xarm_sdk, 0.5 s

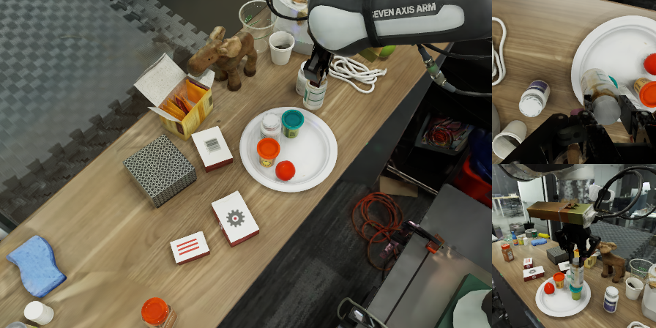R 534 -130 199, -1 -1 -100, -18 98 0, 27. Camera 281 404 898, 30 -36 -88, -77 -64 0
arm.set_servo_cartesian([534.0, -129.7, 198.7, -179.8, -0.8, -169.5])
arm.set_gripper_position(279)

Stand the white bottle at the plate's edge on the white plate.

arm.set_servo_cartesian([518.3, -52.4, 160.7, -179.9, -0.1, -170.0])
arm.set_gripper_position(0)
